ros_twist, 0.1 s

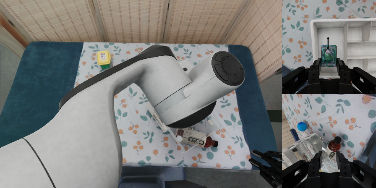R 178 -463 172, 58 47 -66, -76 4 -65, 30. L 378 -163 275, 18 10 -98, 47 -88 0, 32. Camera 166 -37 845, 40 -1 -91, -4 -100 -1

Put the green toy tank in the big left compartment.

right_twist: {linear: {x: 0.000, y: 0.000, z: 0.000}, angular: {x: 0.00, y: 0.00, z: 0.00}}
right_gripper: {position: 0.030}
left_twist: {linear: {x: 0.001, y: -0.003, z: -0.053}, angular: {x: 0.02, y: -0.02, z: 0.00}}
left_gripper: {position: 0.000}
